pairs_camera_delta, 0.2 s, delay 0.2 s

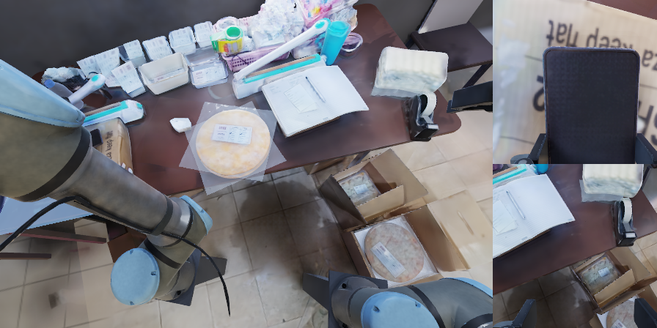R 395 -93 370, 16 -7 98, 98 12 -15, 87. L -601 -63 778, 5 45 89, 52 75 -41, 76. Camera 760, -8 -40 -91

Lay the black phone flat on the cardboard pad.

R: rotation rx=+0.0 ry=+0.0 rz=+0.0 grip=+1 | L: position x=-10 y=+5 z=+1 rotation rx=-0.6 ry=-0.1 rz=-0.3 grip=-19
